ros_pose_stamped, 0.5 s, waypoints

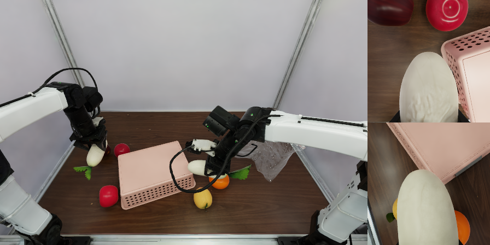R 192 -83 158, 11 37 -92, 96 -27 0, 41. L 278 328 162, 3 -5 -100, 2 -100 6, 51. Camera -173 1 651, 78 0 -63, 0 -100 0
right_pose: {position: {x: 0.1921, y: -0.0826, z: 0.1583}, orientation: {x: -0.781, y: -0.592, z: -0.159, w: 0.118}}
right_gripper: {position: 0.0413}
left_pose: {position: {x: 0.2781, y: 0.3277, z: 0.1619}, orientation: {x: 0.999, y: 0.010, z: 0.017, w: 0.027}}
left_gripper: {position: 0.0508}

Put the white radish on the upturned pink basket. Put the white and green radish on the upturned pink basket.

right_pose: {position: {x: 0.2700, y: 0.0270, z: 0.1654}, orientation: {x: -0.818, y: -0.519, z: -0.214, w: 0.125}}
right_gripper: {position: 0.0369}
left_pose: {position: {x: 0.2548, y: 0.2198, z: 0.1620}, orientation: {x: 0.995, y: 0.076, z: 0.045, w: 0.054}}
left_gripper: {position: 0.0464}
